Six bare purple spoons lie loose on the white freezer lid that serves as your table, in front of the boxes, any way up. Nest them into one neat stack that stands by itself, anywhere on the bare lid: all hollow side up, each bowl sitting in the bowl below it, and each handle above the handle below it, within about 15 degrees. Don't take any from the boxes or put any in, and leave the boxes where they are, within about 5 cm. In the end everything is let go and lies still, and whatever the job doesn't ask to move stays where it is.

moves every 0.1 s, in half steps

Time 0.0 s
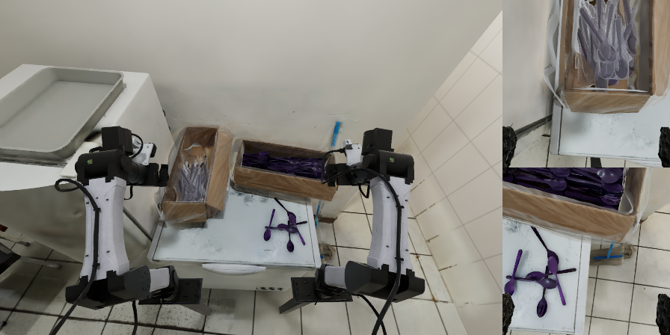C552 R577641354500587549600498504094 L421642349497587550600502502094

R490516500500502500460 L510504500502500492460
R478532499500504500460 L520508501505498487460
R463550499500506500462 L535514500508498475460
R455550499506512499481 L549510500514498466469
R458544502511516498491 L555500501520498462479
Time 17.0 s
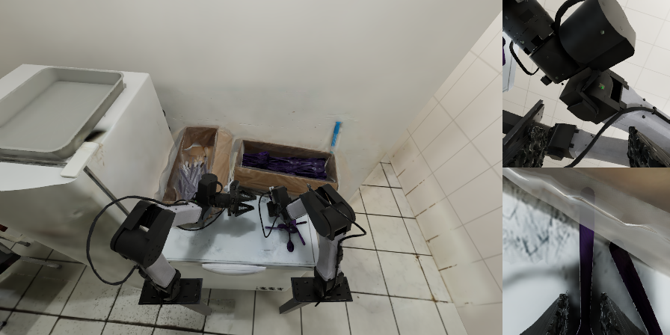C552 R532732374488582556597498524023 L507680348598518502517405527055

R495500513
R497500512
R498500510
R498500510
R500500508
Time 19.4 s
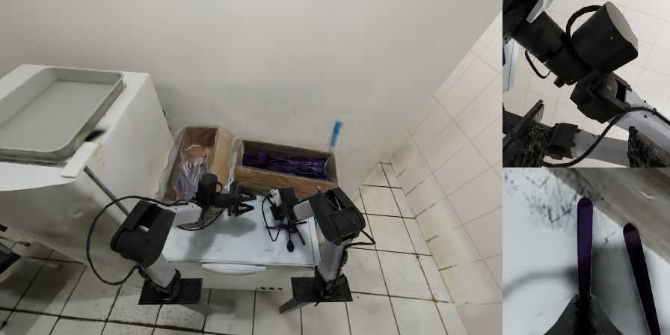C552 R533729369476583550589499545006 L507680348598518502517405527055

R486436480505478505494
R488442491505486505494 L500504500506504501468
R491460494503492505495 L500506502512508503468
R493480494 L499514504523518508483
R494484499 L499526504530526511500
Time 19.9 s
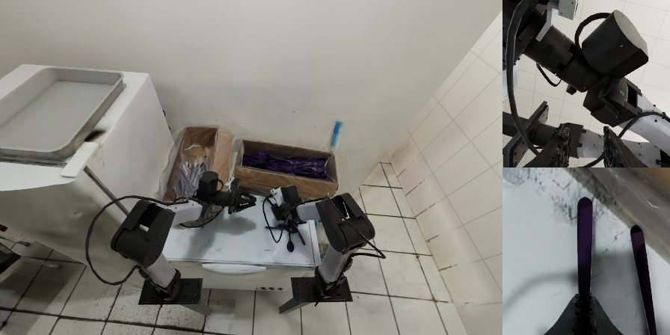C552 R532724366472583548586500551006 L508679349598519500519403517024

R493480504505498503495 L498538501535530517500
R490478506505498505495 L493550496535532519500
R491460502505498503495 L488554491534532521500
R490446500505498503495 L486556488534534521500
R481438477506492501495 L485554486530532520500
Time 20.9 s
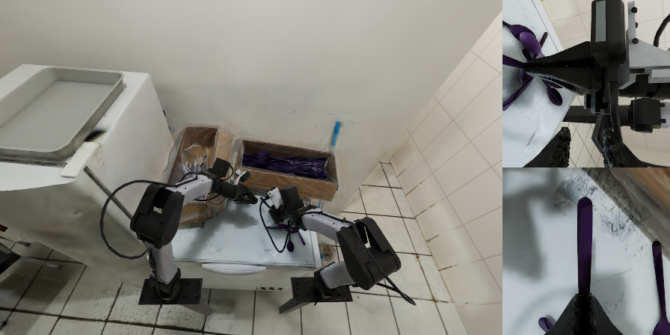C552 R525709355463580548579499562006 L508687354590540482531413460024

R479530408494486492495 L484542488519522517500
R477530416498488493495 L486544488520522519500
R480530423499490494495 L488542489518522519500
R481538427501492494495 L487542487518522519500
R481542436503494497495 L489542485518524519500
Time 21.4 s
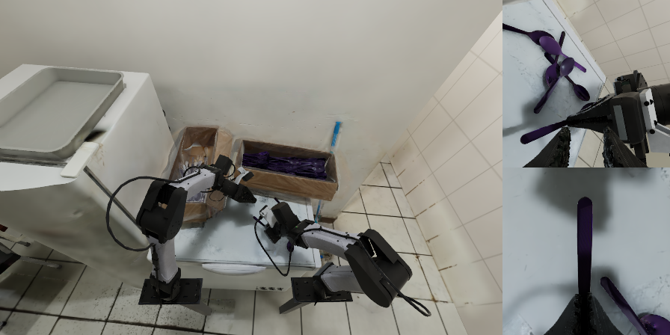C552 R519715337460583539568498574006 L507690356585550481531426441024

R480542446507496498495 L490542483516524518500
R484548465508498500495 L492544484522526520500
R486552482510498502495 L492544484524528520500
R492544498508502502495 L492540482516524518500
R495524505507504504495 L492540484518526519500
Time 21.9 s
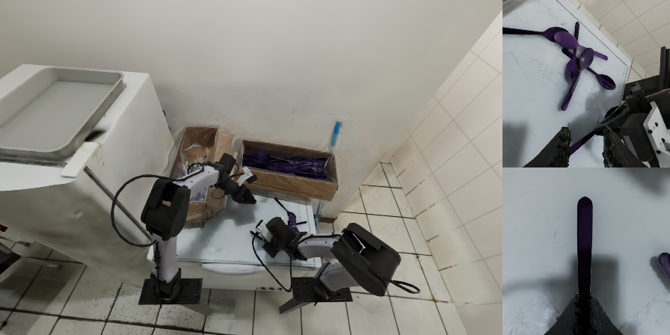C552 R518725328459584535562497579006 L507693358578560481526442423024

R490502514511506507495 L489544485522528520500
R493500511509506504495 L489548487527530523500
R501506504506506501495 L489550487531532524500
R506510501502506499495 L488550489531534524500
R506512501502508499495 L488550491533534525500
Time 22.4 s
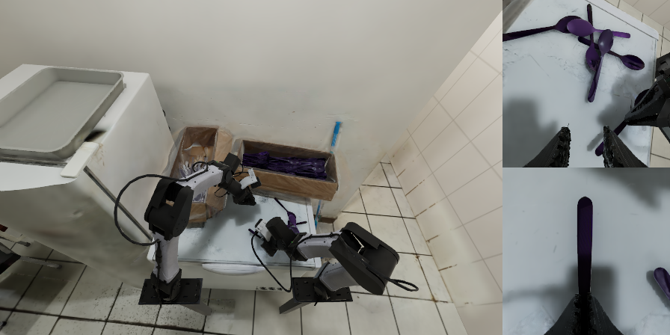C552 R516724329457582538562496578006 L507698359569571485516465408024

R506510501502506499495 L487550493533534525500
R504506501 L486548490533532525500
L488542491521524522500
L488540491520522519500
L487538493520522517500
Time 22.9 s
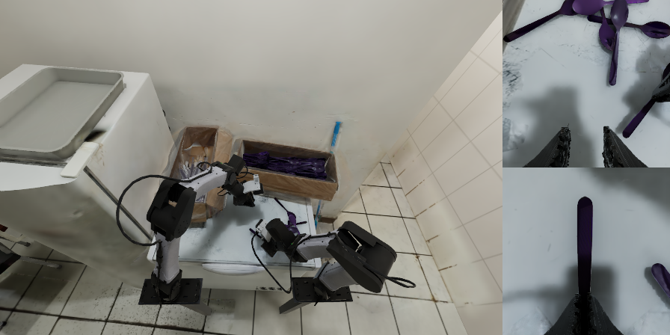C552 R517725329458581541564495577006 L506701360559580490503486401024

L489538493520522517500
L490540491522522518500
L488540489522522518500
L487538487513516515500
L486532482505510514500
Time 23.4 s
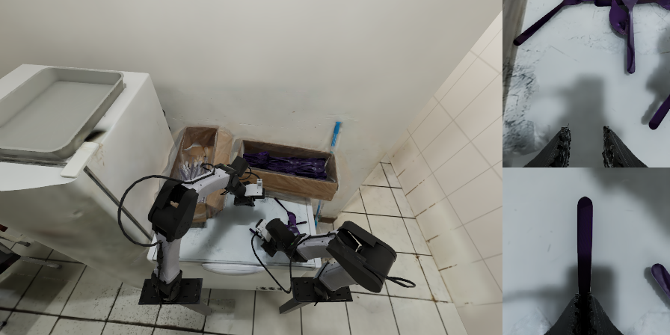C552 R516725329458581541564495577006 L507704362554584497492502400024

L486524482500504510500
L487524478496504509500
L487522476494502507500
L488522474492502506500
L489518477492502506500
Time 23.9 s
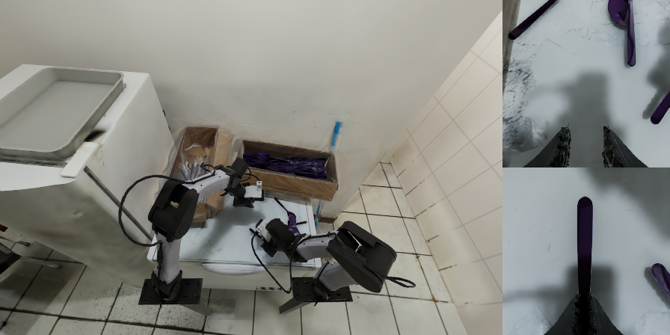C552 R517725329458581541564495577006 L506706361552586497491502400024

L495508486495502505500
L496504491
L496504493
L495502495
L497502495
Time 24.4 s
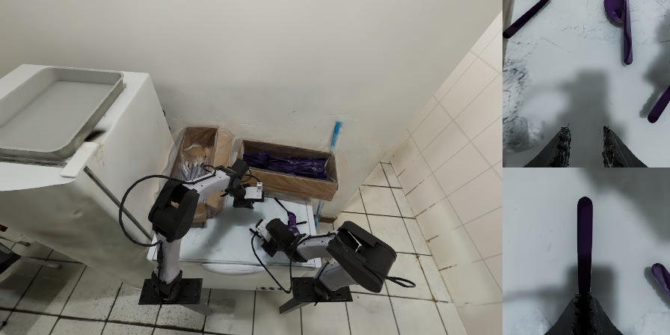C552 R517725329458581541564495577006 L506707361551586496490501401024

L497502497
hold
hold
hold
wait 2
R501510496498502500495
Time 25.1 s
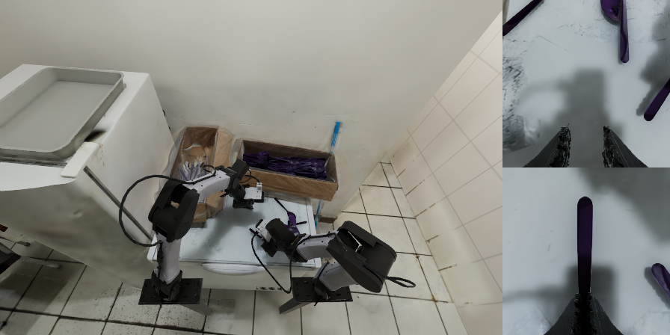C552 R517725329458581541564495577006 L505707360550586495490500401024

R499516494
R499514496
R495506505503504505495
R488500514506506508495
R488504514506506508495
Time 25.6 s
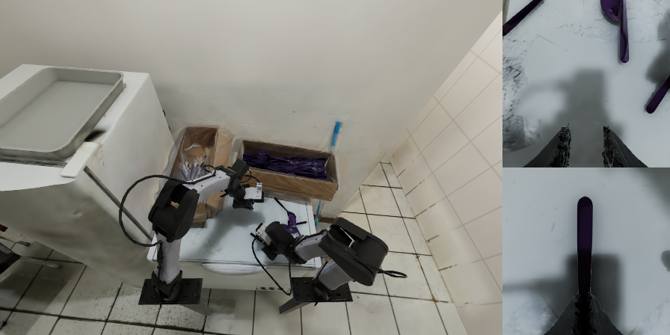C552 R518730326461584537563495578006 L505707360550586495490500401024

R488500514506506508495
R490498516506506508495
R489498518508506508495
R489498518506506508495
R492494517507506506495
